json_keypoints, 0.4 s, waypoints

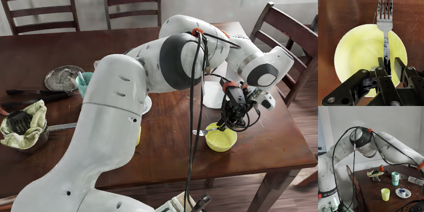R 211 -565 62, 13 46 -88, 96 -30 -2, 23. Camera -212 -9 876, 57 -37 -73, -54 -84 1
{"arm": {"points": [195.9, -620.4, 167.4, 190.4, -558.3, 62.6, 231.5, -571.0, 61.7]}}

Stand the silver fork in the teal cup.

{"arm": {"points": [192.3, -620.0, 162.1, 197.5, -564.6, 55.3, 216.8, -570.2, 55.2]}}
